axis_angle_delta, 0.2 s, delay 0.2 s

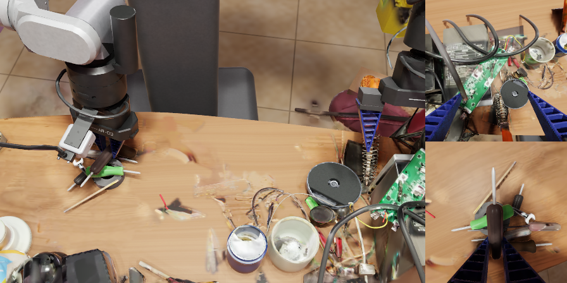R 241 -149 46, 24 -10 -97, -39 -92 0, 21. L 337 336 197, 53 -8 -84, -15 -99 0, 103. Camera 650 36 753, -52 2 -86, 3 100 0

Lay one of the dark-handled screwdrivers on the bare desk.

right position: 0.1 -0.1 3.4; rotation: 0.50 -0.10 -0.86 0.3; gripper: 0.0
left rotation: -0.25 0.32 -0.92 0.1
